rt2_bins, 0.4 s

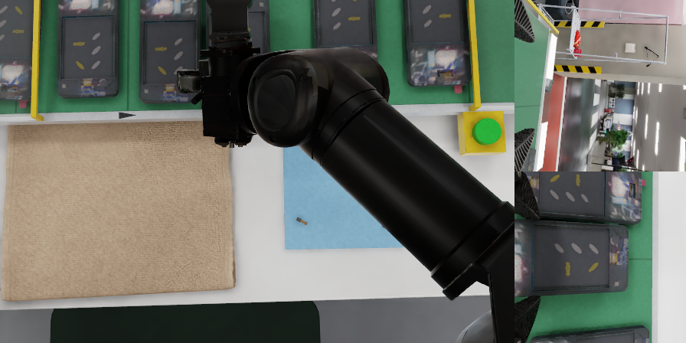R 563 -162 73, 34 1 -94, 1 -100 -1, 86. L 497 362 165, 100 9 -4, 9 -99 8, 95. Camera 341 -201 840, 12 2 -99, -2 -100 -3

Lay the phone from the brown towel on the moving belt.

0 150 116 121 128 128 128 66 128 128 128 128 128 128 0
